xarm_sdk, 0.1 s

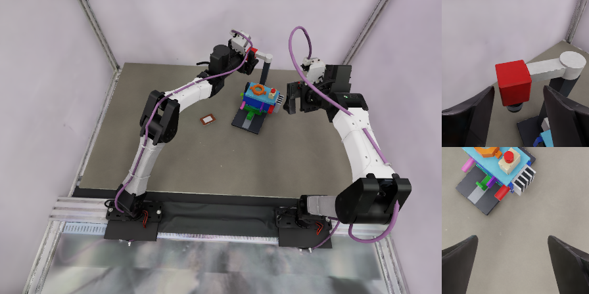R 350 -258 242, 72 27 -64, 33 -94 -3, 86. L 588 -97 235, 76 -65 1, -65 -76 1, 62. Camera -192 -1 869, 49 1 -87, 4 -100 2
right.set_servo_cartesian([350.0, -258.4, 241.5, -176.9, -50.4, 16.7])
right.set_gripper_position(828)
left.set_servo_cartesian([587.7, -97.5, 235.2, 60.7, -89.2, 78.4])
left.set_gripper_position(601)

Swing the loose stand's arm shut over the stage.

right.set_gripper_position(831)
left.set_servo_cartesian([588.8, -98.8, 226.7, 106.6, -89.2, 32.6])
left.set_gripper_position(597)
